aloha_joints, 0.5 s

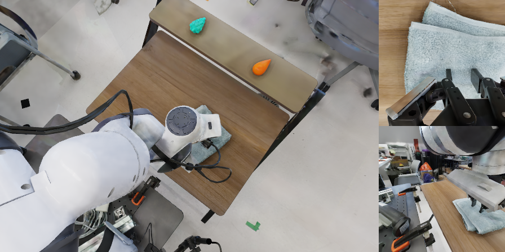R joints -26 33 10 -126 -14 170 -5, 577 -132 34, 20 0 -98, -1 100 0, 35. Camera 381 -259 948, 22 18 -96, 64 -77 0
[-0.446, 0.582, 0.168, -2.200, -0.253, 2.970, -0.086, 0.39]

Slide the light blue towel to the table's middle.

[-0.432, 0.653, 0.153, -2.134, -0.250, 2.990, -0.087, 0.40]
